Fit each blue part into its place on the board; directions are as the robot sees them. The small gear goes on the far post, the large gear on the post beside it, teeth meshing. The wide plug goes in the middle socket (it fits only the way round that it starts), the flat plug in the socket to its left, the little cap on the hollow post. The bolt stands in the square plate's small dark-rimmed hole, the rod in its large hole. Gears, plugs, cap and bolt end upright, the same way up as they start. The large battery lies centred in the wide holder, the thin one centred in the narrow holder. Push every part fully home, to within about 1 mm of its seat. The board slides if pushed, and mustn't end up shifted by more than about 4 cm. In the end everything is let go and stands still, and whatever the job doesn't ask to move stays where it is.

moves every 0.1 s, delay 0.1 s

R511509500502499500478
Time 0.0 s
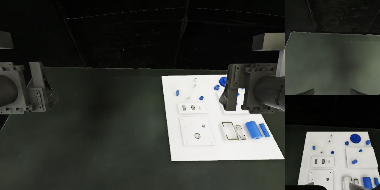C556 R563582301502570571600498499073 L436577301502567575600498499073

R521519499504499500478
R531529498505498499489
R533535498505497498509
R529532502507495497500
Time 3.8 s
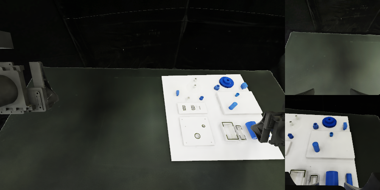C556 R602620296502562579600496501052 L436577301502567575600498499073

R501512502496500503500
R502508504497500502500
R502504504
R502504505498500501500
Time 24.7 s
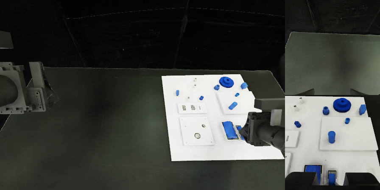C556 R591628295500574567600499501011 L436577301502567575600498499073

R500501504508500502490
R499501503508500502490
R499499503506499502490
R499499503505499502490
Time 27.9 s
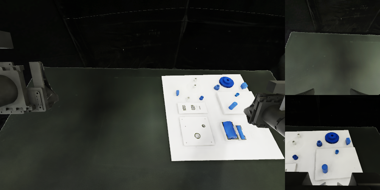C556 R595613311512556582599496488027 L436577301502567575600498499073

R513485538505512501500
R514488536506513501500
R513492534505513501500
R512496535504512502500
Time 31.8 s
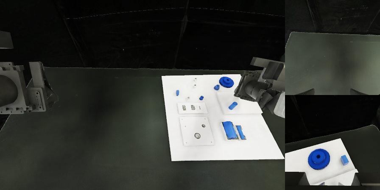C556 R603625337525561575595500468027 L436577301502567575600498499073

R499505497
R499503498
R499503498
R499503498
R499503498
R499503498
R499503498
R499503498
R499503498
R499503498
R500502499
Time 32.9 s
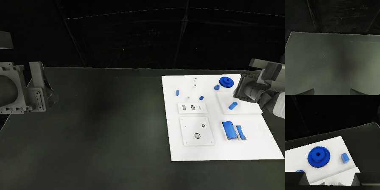C556 R602626336525562574595500468027 L436577301502567575600498499073

hold
hold
hold
R500499501501500500472
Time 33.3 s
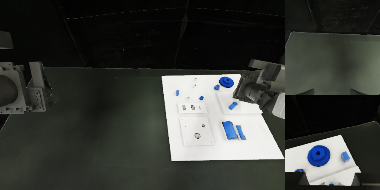C556 R602627336525562574595500468027 L436577301502567575600498499073

R500499501501500500472
R500499501501500500485
R501499501501500500491
R501499500501500500491
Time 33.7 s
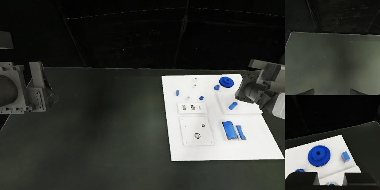C556 R602627336525562574595500468010 L436577301502567575600498499073

R501499500501500500491
R501492501502500499491
R501484502504500499491
R501476503505500498491
R502469503507500498491
R502461504508500497491
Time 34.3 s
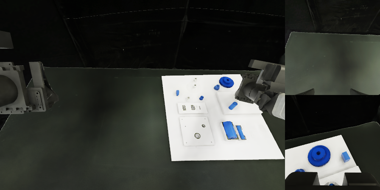C556 R602626336525562575595500468010 L436577301502567575600498499073

R502455505510500497491
R499448502511500497491
R496444498511499496491
R485453488508497497491
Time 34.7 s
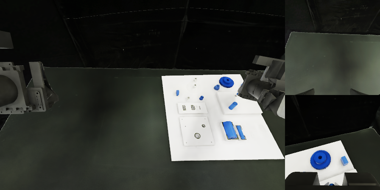C556 R602619336526558578595500469010 L436577301502567575600498499073

R474465480504496498491
R466479473501494499491
R463488470498493500491
R465492468497494500491
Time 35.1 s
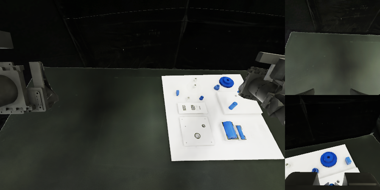C556 R594611330523553581596500473010 L436577301502567575600498499073

R466493468497494500491
R476492476498495500491
R476492476499495500491
R474492474499494500491
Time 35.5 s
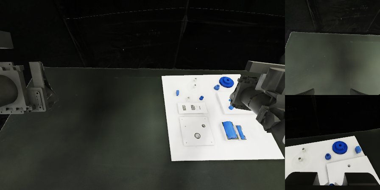C556 R583611321517556581598500480010 L436577301502567575600498499073

R467494468498493500491
R474492477499494499491
R476492477500494499491
R475495474500494499491
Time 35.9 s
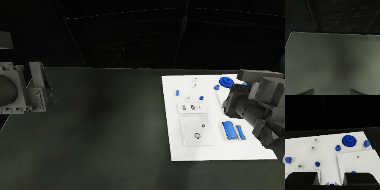C556 R574611315511557581599500487010 L436577301502567575600498499073

R469497467499492499491
R476495475499493499491
R481502481497494500491
R485510484494495499491
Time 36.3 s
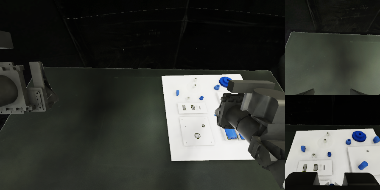C556 R565611307504557582600499496010 L436577301502567575600498499073

R483517482492495499491
R484516482492495499491
R492509488495497499491
R497509492495499499491
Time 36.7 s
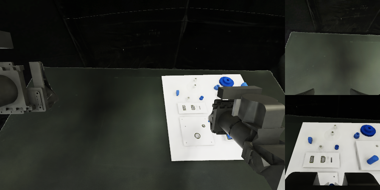C556 R560616303500562578600499501010 L436577301502567575600498499073

R499509495495499499491
R498511495494499499491
R498511496494499499491
R497509496495499499491
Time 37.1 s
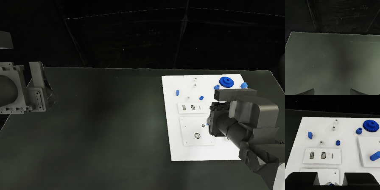C556 R560619302499566575600499502010 L436577301502567575600498499073

R498507497496499499491
R498506498496499500491
R499505498497499500491
R499502499
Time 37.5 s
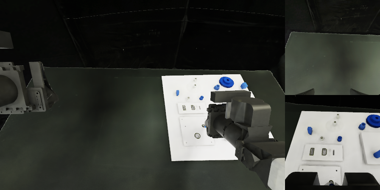C556 R559623301499569573600499503010 L436577301502567575600498499073

R499498500
R499497500
R499497500
R499497500
R499497500
R499497500
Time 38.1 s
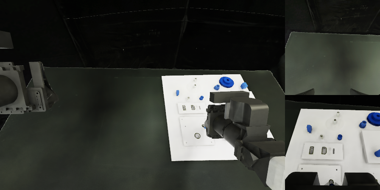C556 R559624301499570572600499503010 L436577301502567575600498499073

R500496501
R500496502
R500495503
R500494503
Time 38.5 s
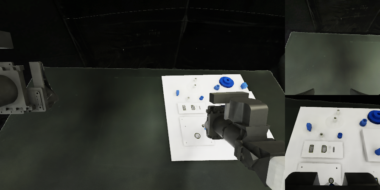C556 R559624300499571571600499503010 L436577301502567575600498499073

R500495503
R500497502
R500498501
R500498501
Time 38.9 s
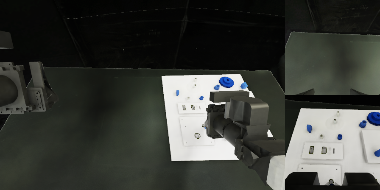C556 R559623301499570571600499503010 L436577301502567575600498499073

R500498501
R500498501
R500498501
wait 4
R499501502499500500491
R498503505
R498504504
R498508501497500499491
R499512499496500499491
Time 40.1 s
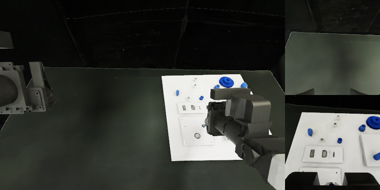C556 R559622303499569573600499503010 L436577301502567575600498499073

R499512499496500499491
R499512499496500500491
R499511499496500500491
R499510500496500500491
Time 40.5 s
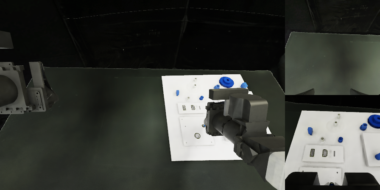C556 R559623303499570571600499503010 L436577301502567575600498499073

R500510500497500499491
R500510500497500499491
R500510500496500499491
R500510500496500500491
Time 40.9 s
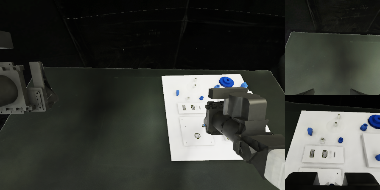C556 R559623303499570571600499503010 L436577301502567575600498499073

R500509501497500500491
R500510499497501500491
R500511499496501499491
R500512499496501499491
